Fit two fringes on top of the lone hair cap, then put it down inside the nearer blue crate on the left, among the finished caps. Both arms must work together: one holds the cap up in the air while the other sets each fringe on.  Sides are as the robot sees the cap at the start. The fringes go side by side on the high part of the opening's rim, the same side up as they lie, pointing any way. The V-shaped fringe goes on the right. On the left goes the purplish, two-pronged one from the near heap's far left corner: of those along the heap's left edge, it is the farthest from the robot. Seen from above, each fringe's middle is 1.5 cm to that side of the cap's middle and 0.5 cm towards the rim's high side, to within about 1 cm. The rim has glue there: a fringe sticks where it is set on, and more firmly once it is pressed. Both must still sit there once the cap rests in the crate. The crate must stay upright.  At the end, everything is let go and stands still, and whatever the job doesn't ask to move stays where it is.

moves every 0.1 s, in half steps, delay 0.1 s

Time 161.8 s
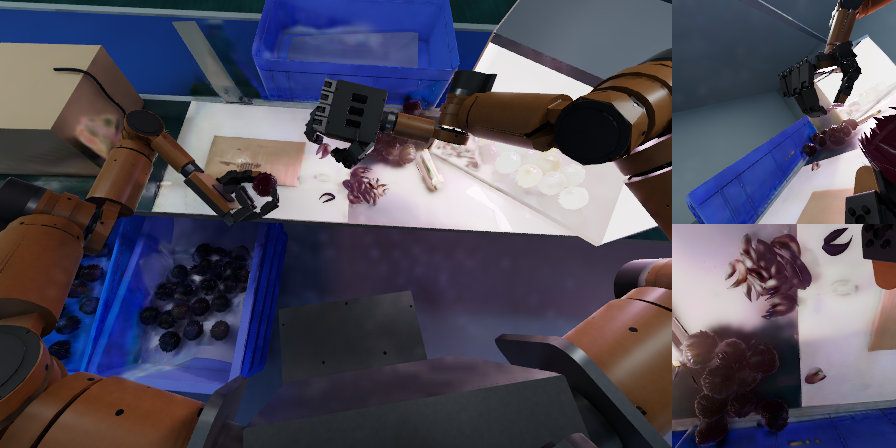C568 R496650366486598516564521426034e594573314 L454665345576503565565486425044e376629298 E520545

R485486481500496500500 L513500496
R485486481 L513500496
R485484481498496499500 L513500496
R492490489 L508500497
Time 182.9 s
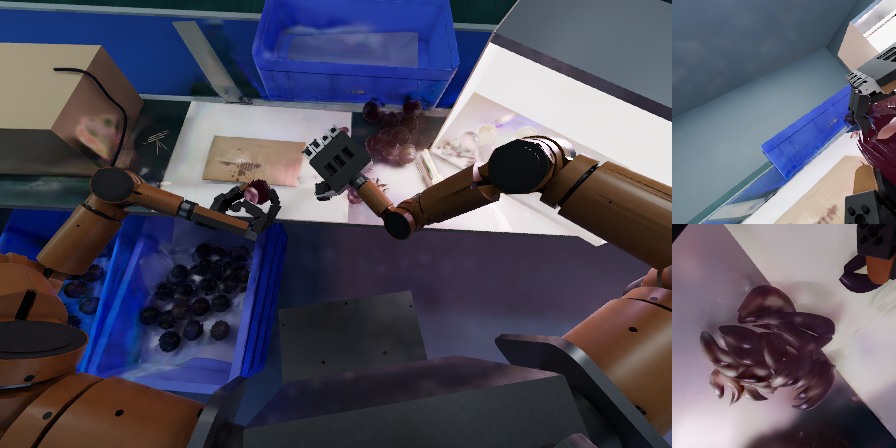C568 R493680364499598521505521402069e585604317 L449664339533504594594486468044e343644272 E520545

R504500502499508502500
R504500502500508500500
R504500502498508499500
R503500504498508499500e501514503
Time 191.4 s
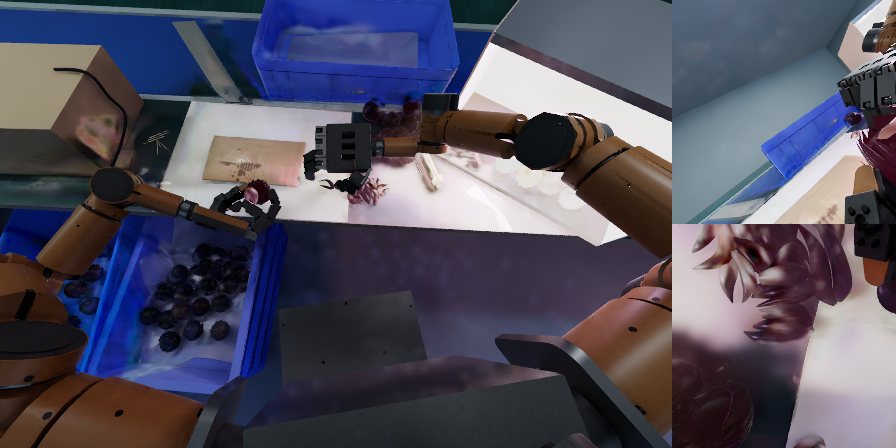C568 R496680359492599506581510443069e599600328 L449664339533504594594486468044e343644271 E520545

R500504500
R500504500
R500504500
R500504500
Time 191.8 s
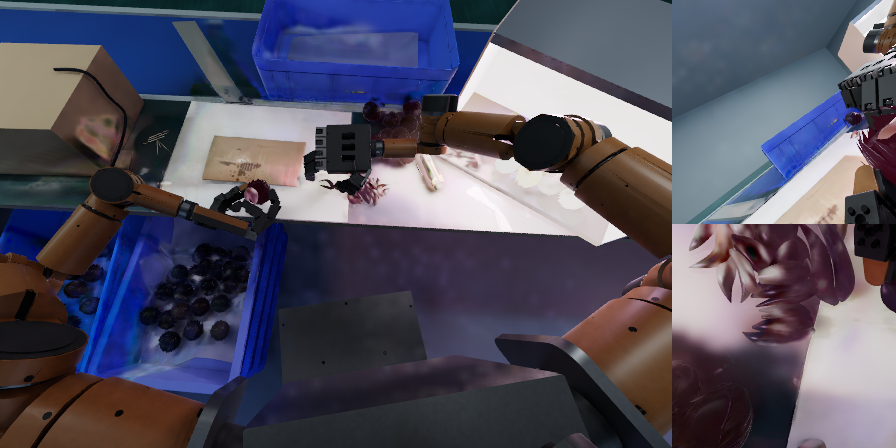C568 R496681359492599506581510443069e599600328 L449664339533504594594486468044e343644271 E520545

R500504500
R500504500
R500504500
hold
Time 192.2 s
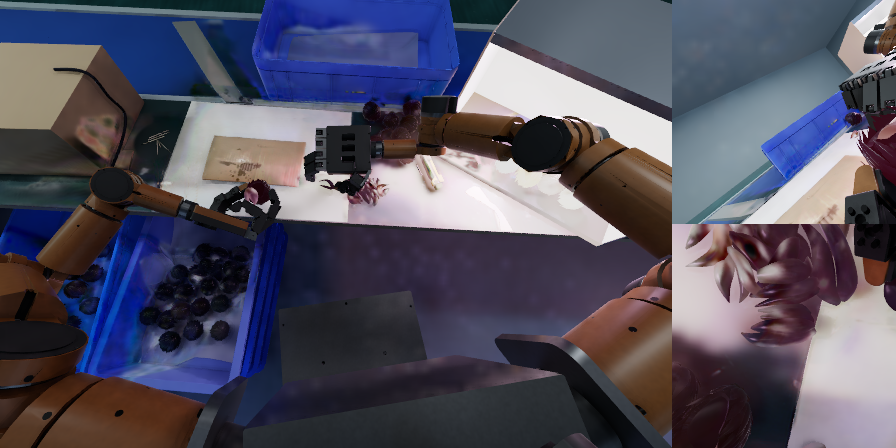C568 R496682359492599506581510443069e598601328 L449664339533504594594486468044e343644271 E520545

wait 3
R500502500
R500504500
hold
R500504500
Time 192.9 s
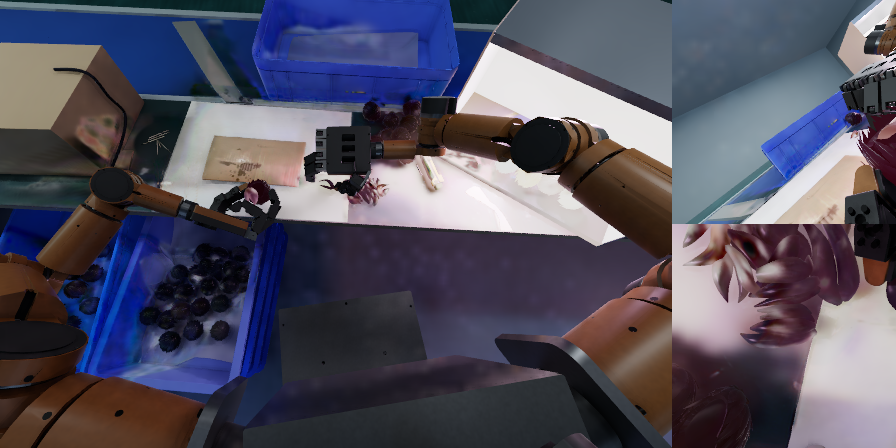C568 R496682359492599506581510443069e598602328 L449664339533504594594486468044e343644271 E520545

R500504500
R500504500
R500500500
hold
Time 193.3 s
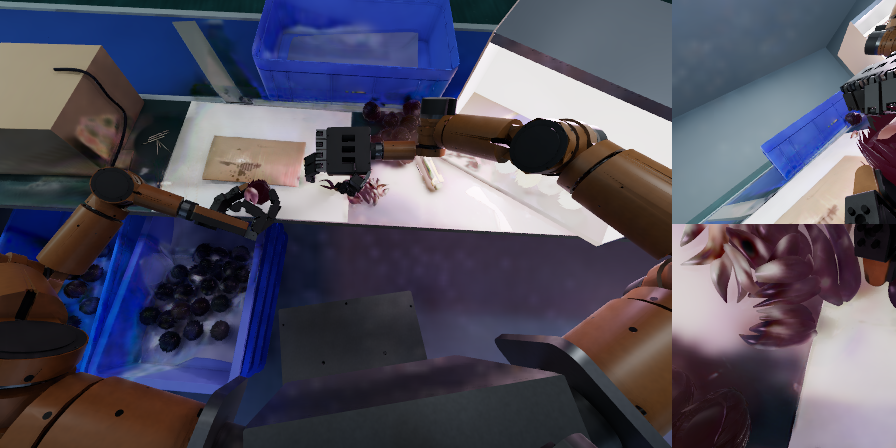C568 R497683359492599506581510442069e598602328 L449664339533504594594486468044e343644272 E520545

hold
hold
hold
R500502500500500500477
R497504501500500500477
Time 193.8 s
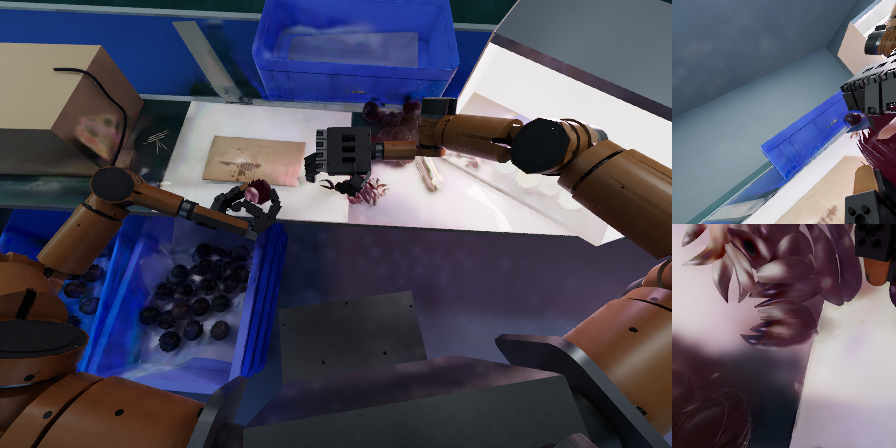C568 R497683359492599506581510442046e598602327 L449664339533504594594486468044e343644272 E520545

R497504501
R499504502
hold
hold
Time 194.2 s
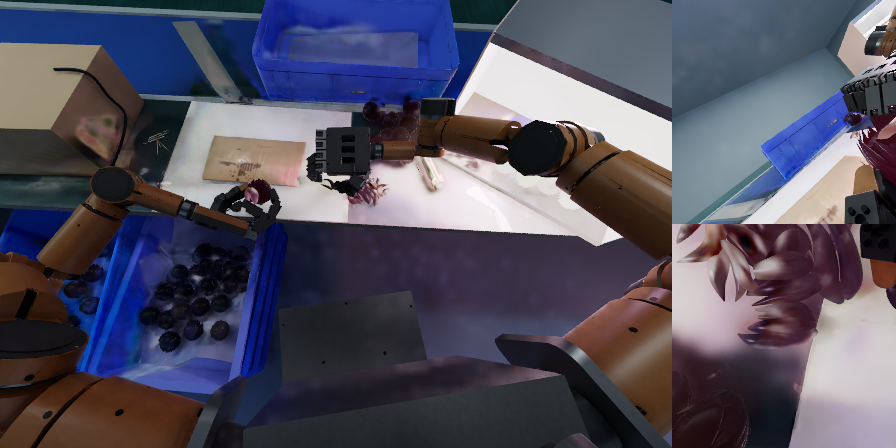C568 R496683359491599506581510442046e598604327 L449664339533504594594486468044e343644272 E520545

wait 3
R500504500500500500489
R500506500500500500489
R500504500
hold
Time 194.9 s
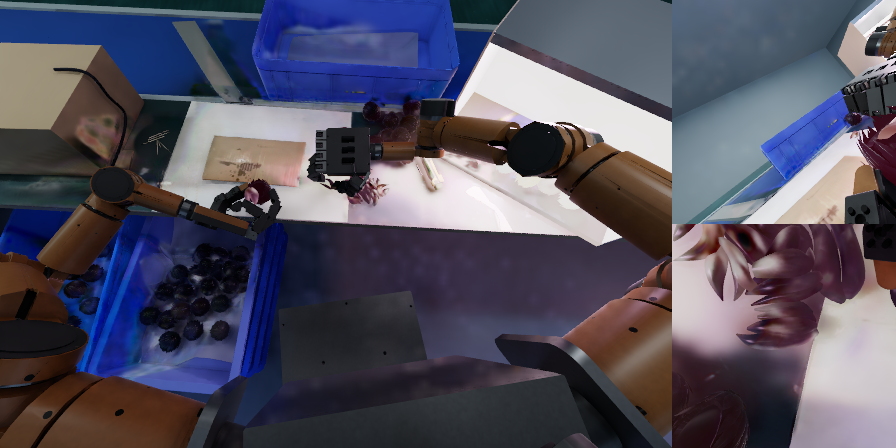C568 R496684359491599506581510442034e598604327 L449664339533504594594486468044e343644272 E520545

hold
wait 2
R497500496500508500500
R496500491500516500500
R495498488498518499500
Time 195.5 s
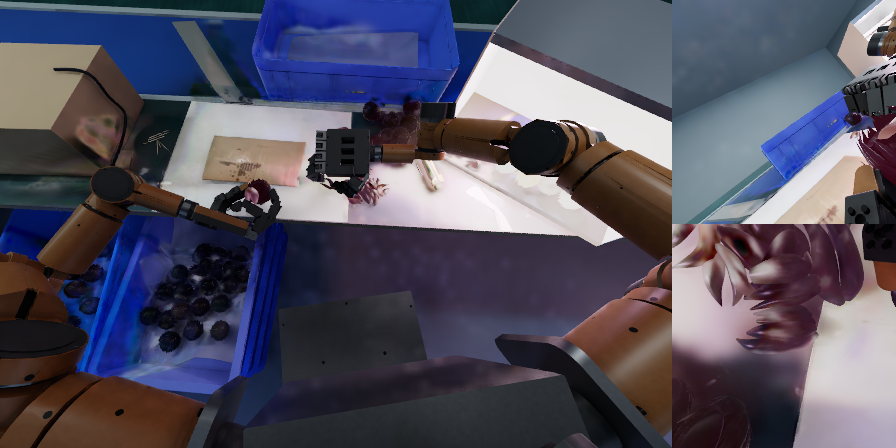C568 R496684359492599508577511437034e599602328 L449664339533504594594486468044e343644272 E520545

R495498488497518501500
R495498488497518501500
R497500489498518499500
R495500488499518502500
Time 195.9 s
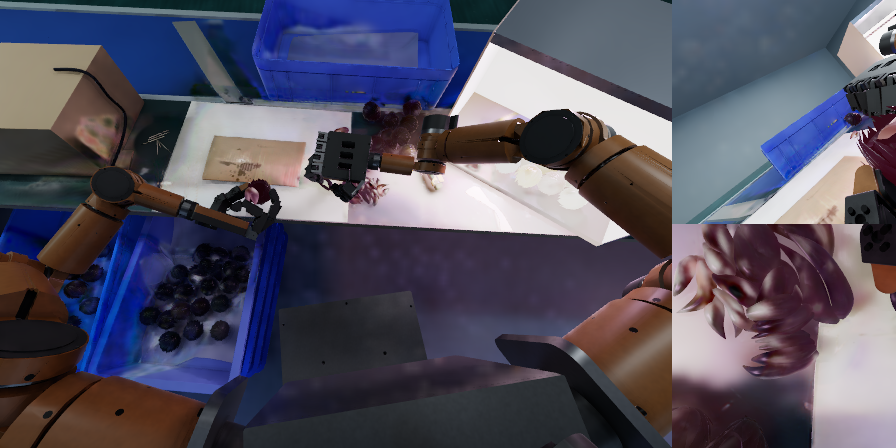C568 R495684357493599509567511427034e601598329 L449664339533504594594486468044e343644272 E520545

R495500488497518501500
R495500488497518501500
R493500487497518501500
R493502487498518499500
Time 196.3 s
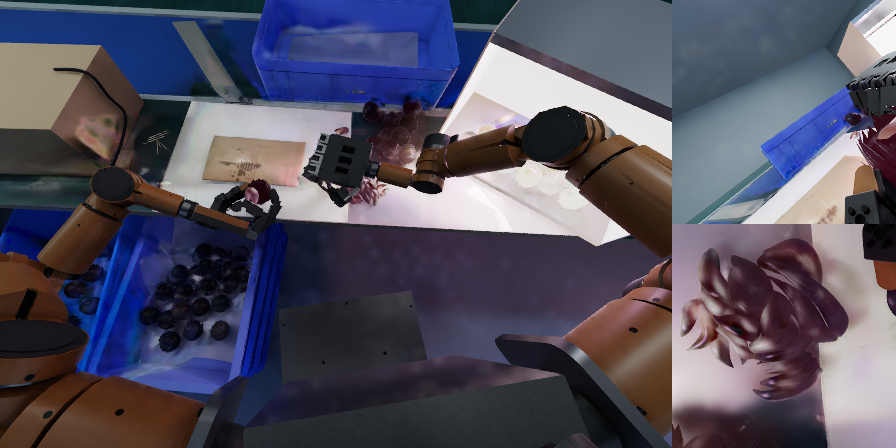C568 R494684355494599509556511418034e601599329 L449664339533504594594486468044e343644272 E520545

R493500487500518500500
R494500486497518501500
R494502486497518501500
R493502487499518502500
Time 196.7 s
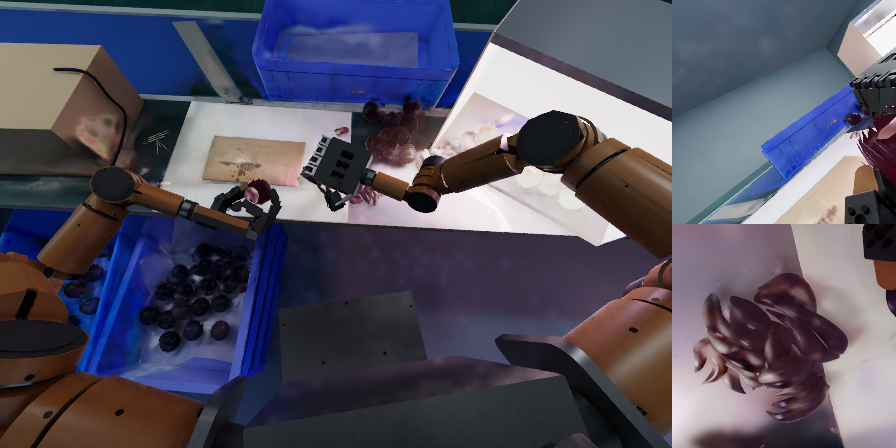C568 R492684353496599510541511410034e599600328 L449664339533504594594486468044e343644272 E520545

R493502487497516501500
R496502491498508499500
R497500492500508500500
R497500494500514500500
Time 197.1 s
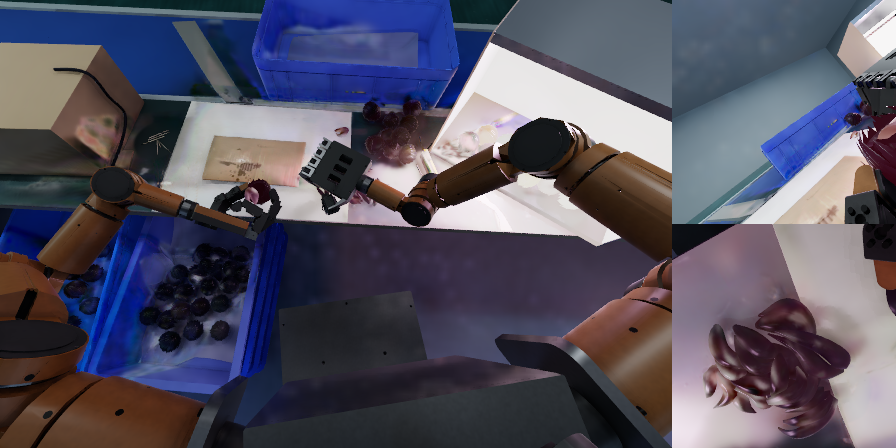C568 R492684352497599511534511407034e595602326 L449664339533504594594486468044e343644272 E520545

R496500491497512501500e479502484
R496500491499510502500
R495500493500510500500
R495502493498508499500
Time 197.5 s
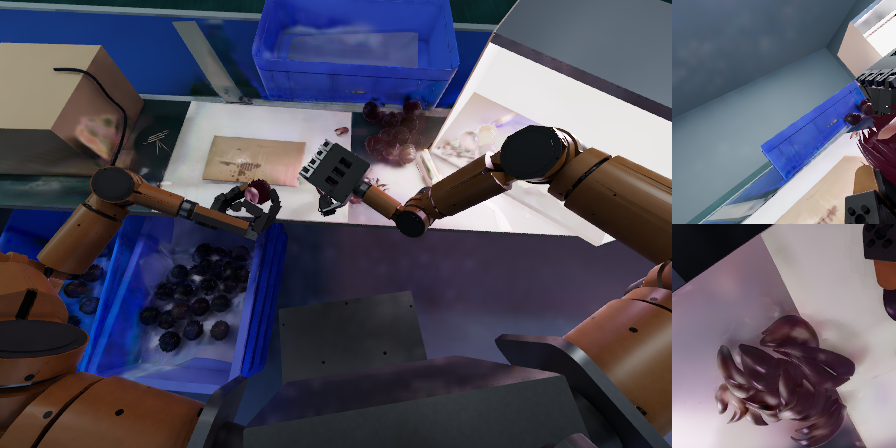C568 R491684351498599510525510404034e591603323 L449664339533504594594486468044e343644272 E520545

R497500494500508500500
R497500494500508500500
R497502494500506500500
R497500494499508502500
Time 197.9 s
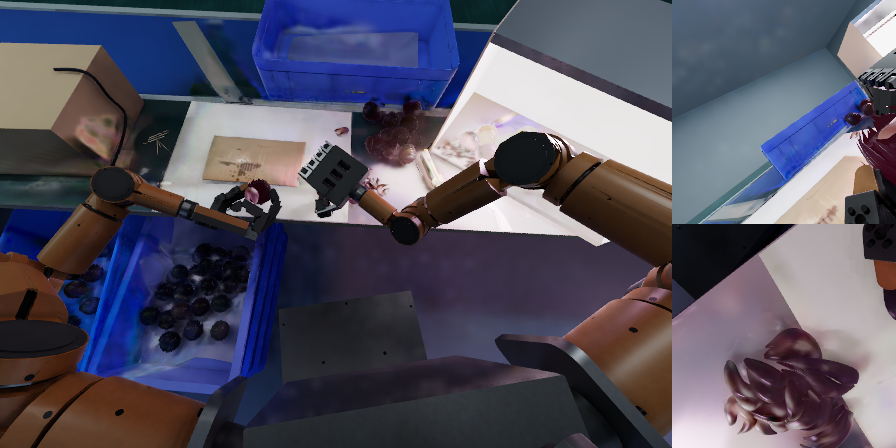C568 R490684350498599511520511403034e589604321 L449664339533504594594486468044e343644272 E520545

R497500494500508500500
R496500495500506500500
R497500496499506502500
R497500496500508500500
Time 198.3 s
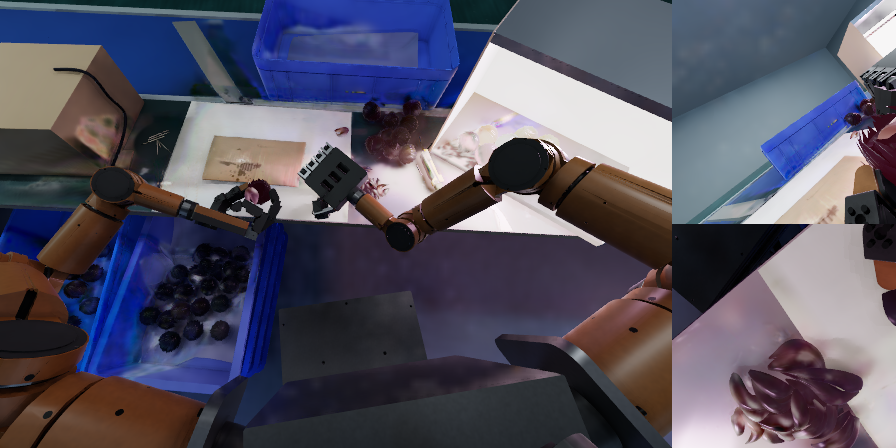C568 R490684349498599510514511402034e587606319 L449664339533504594594486468044e343644272 E520545

R496502495500508500500
R497502494500508500500e494518495
R498500495500506500500e497518496
R497500496
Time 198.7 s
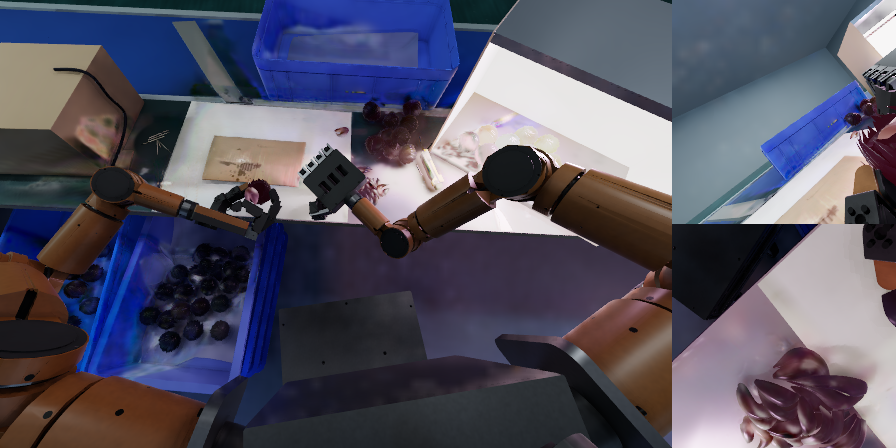C568 R489684348499599511508511401034e585608317 L449664339533504594594486468044e343644272 E520545

hold
hold
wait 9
R500498500500500500524
R500496500500500500524
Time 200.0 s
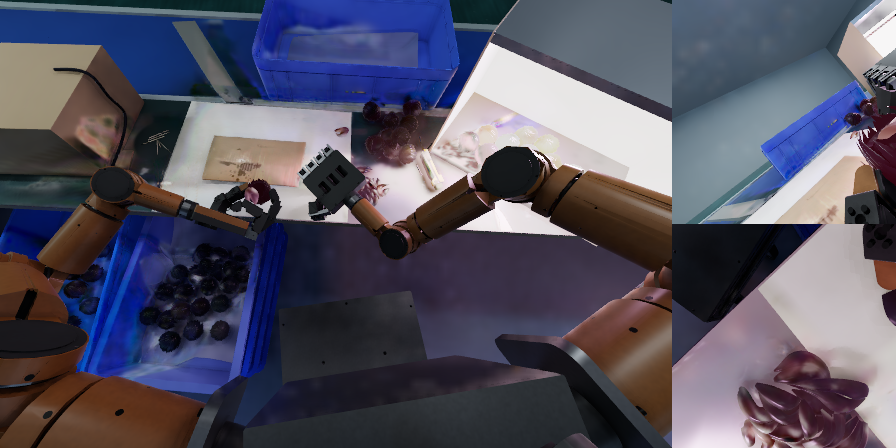C568 R489684348499599511508511401049e585609317 L449664339533504594594486468044e343644272 E520545

R500496500500500500508
R500496500
R500482500
R500468500
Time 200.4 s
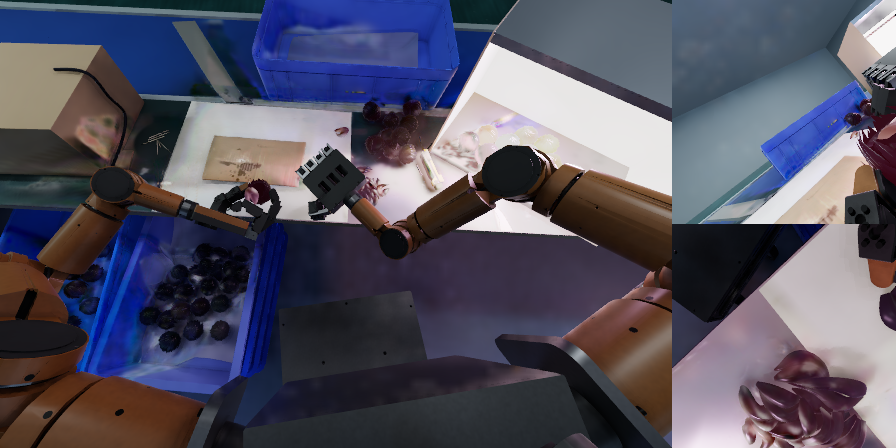C568 R489682348499599511508511401059e586607318 L449664339533504594594486468044e343644272 E520545

R495474502502488501500
R493482501502478501500
R497488505502472501500
R495492504504468502500e540482532
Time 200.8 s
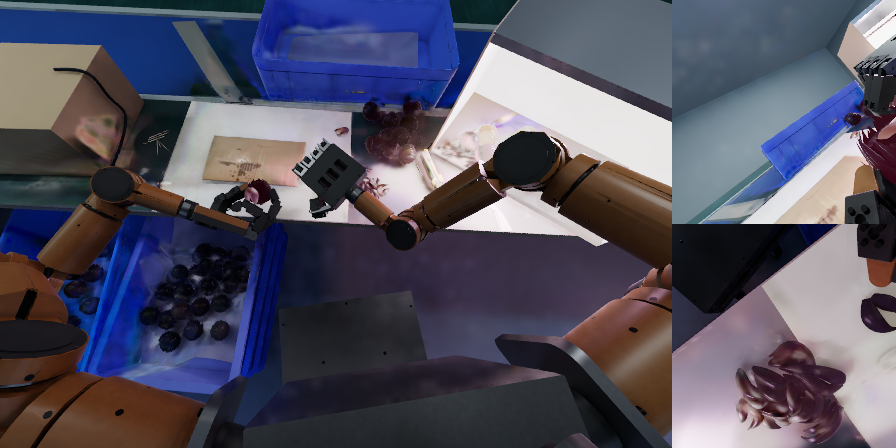C568 R487678347496599510524511404059e590602322 L449664339533504594594486468044e343644272 E520545

R496494507506468501500
R495494506504468500500
R496492507504468500500
R494492508504466502500
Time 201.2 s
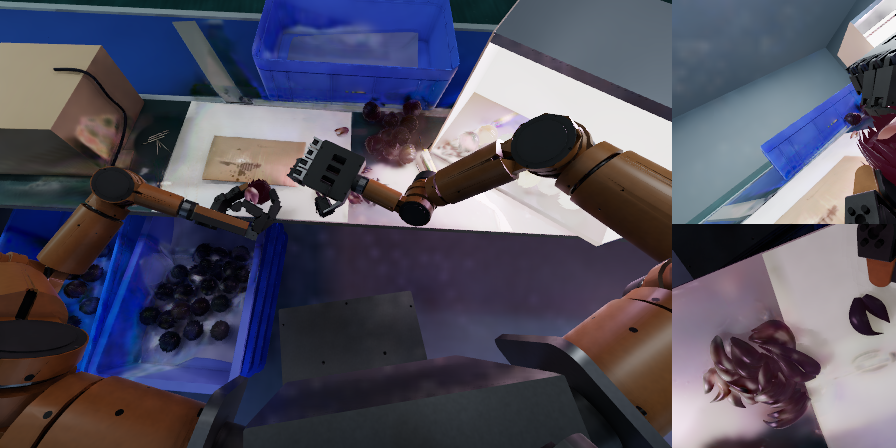C568 R485676347491599511551514415059e597598327 L449664339533504594594486468044e343644272 E520545

R494492508504468500500
R494492508506468501500
R492492507505466503500
R493492510506468501500
